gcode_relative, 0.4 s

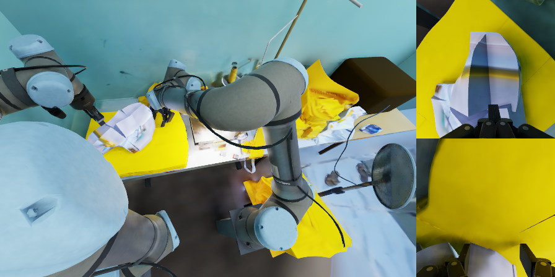R 578 98 57, -38 43 -82, -75 -66 0, 64. L 520 310 182, -4 -3 -100, 75 66 -5, 0. Camera 69 4 740, 46 -19 -86, -22 -97 10

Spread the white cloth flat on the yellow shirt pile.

T1 G91 G1 X-0.3 Y-0.4 Z-0.2 A0.0 B0.0 C-0.4 S64.0
T2 G91 G1 X0.6 Y2.2 Z-18.9 A1.0 B-1.3 C0.0 S0.0
